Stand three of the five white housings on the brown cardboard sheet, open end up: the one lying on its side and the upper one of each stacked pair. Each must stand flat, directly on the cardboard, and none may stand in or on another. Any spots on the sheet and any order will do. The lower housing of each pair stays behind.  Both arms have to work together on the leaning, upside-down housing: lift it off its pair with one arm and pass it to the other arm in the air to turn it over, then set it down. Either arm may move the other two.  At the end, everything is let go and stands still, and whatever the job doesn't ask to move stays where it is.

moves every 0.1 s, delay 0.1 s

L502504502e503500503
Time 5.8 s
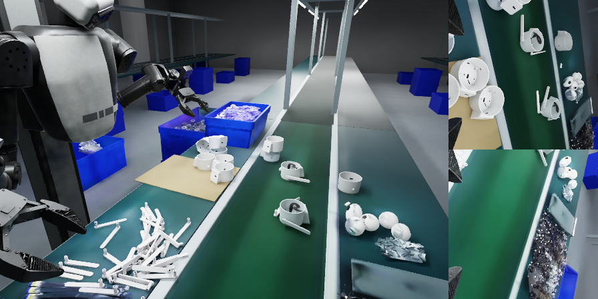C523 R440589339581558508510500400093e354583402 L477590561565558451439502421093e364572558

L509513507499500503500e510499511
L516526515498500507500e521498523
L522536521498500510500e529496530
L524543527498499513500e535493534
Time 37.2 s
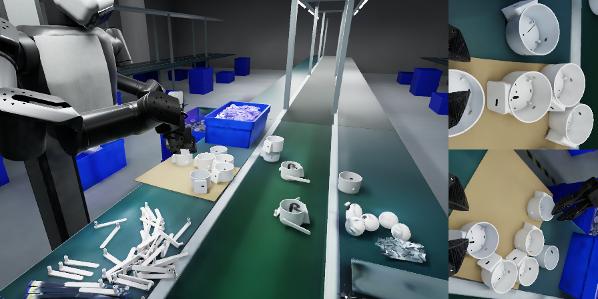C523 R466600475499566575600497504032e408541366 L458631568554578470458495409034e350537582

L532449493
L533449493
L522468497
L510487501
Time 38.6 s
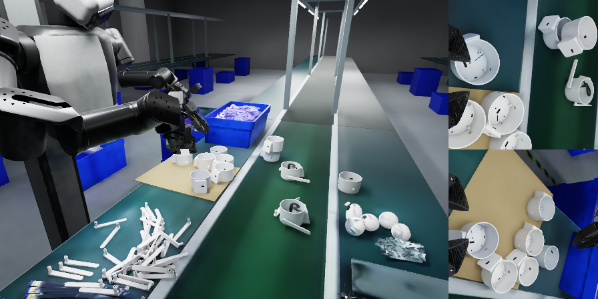C523 R466600475499566575600497504032e408541366 L483614572566573480473498404034e362547584

L554509516497484493500e534537490
L558509515496483493500e540536488
L560508512496484493500e544534486
L560508509496484495500e548531484
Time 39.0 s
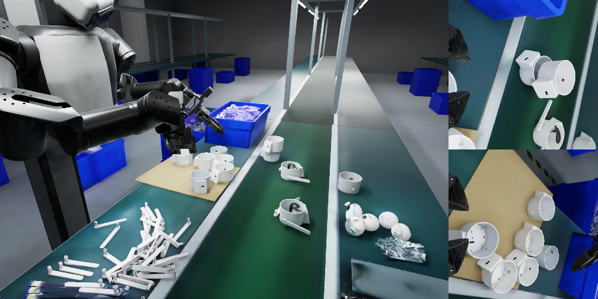C523 R466600475499566575600497504032e408541366 L505618581576565496497496400034e376561580

L560505505497483496500e553526483
L560502502497484496500e555521482
L559499498497486497500e556515481
L556495497498486499500e557509481
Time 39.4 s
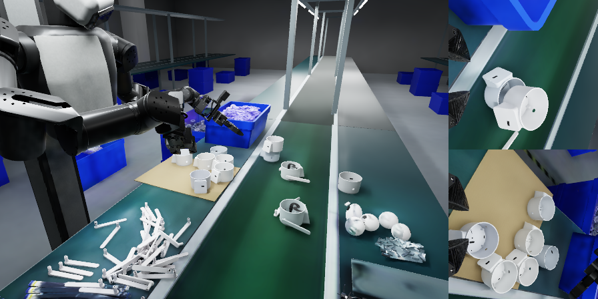C523 R466600475499566575600497504032e408541366 L528620584578561513522493403034e396571573

L553489495498487499500e556503482
L549485495499488499500e552498483
L544483496500489500500e549494484
L538480495500491501500e544490485
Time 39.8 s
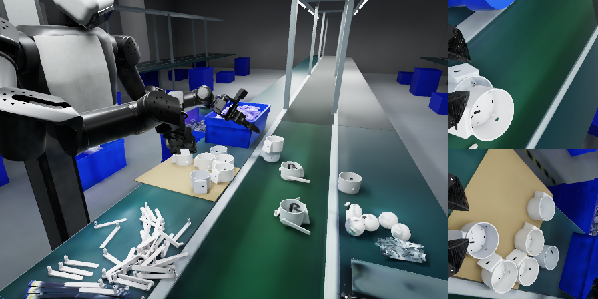C523 R466600475499566575600497504032e408541366 L550616584573561529542492410034e419572566

L532479496500492501500e538489487
L526480497501493500500e532488490
L520483498501494500500e525489492
L514487499501496501500e518491494
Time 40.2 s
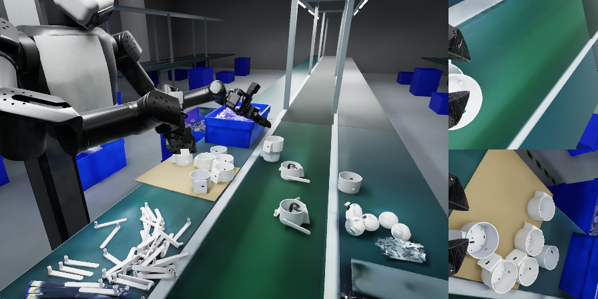C523 R466600475499566575600497504032e408541366 L561609583569562538552493415034e433568561

L509491499e511494496
L504497499e504498499
hold
hold
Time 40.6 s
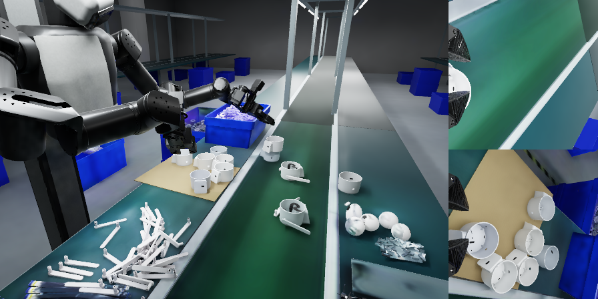C523 R466600475499566575600497504032e408541366 L563606583568562539553494416034e436566560

hold
hold
L500506502
L499512502500499501500
L498515502
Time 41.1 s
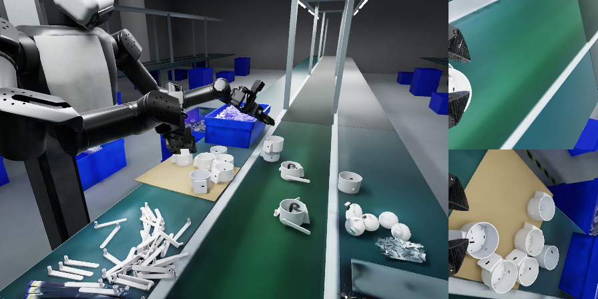C523 R466600475499566575600497504032e408541366 L563608584568562539554494416034e436566560

L499512500500500501500
L500512500
L501514500
L500515500
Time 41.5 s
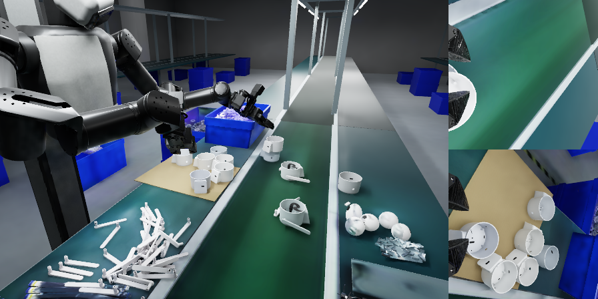C523 R466600475499566575600497504033e408541366 L563613585567563540554495416034e437566559

L501515500
L502515501
L502516500
L502512500
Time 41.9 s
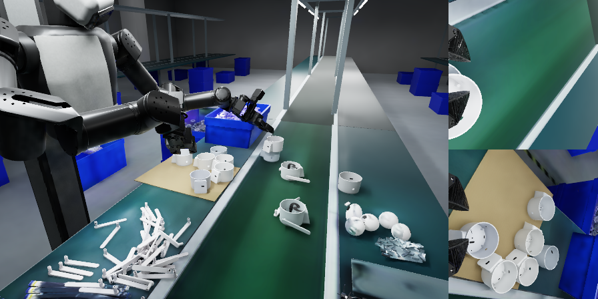C523 R466600475499566575600497504033e408541366 L563618585567563540554495416034e437567558

L502512500
L503513500
L503515500
L503514500
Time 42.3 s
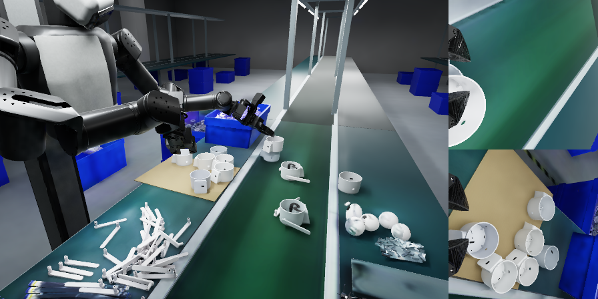C523 R466600475499566575600497504033e408541366 L564624586567563540554495416034e439566557

L503511500
L503510499
L501506499500500500466
L500502498500500500466
